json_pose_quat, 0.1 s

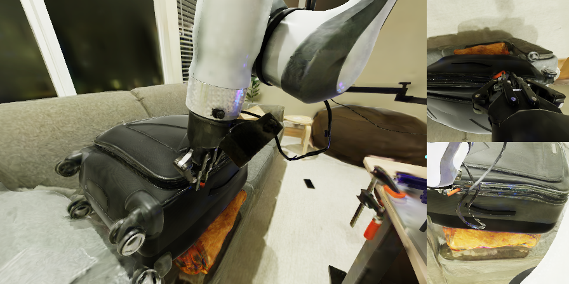R 550 191 356, 27 -5 -96, 16 99 -1, 21. Camera 376 427 579, 45 -79 -42, -88 -48 -2
{"arm": {"position": [0.550, 0.191, 0.356], "rotation": [0.139, 0.080, 0.987, -0.014], "gripper": 0.021}}

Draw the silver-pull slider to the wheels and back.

{"arm": {"position": [0.548, 0.176, 0.357], "rotation": [0.139, 0.080, 0.987, -0.011], "gripper": 0.000}}
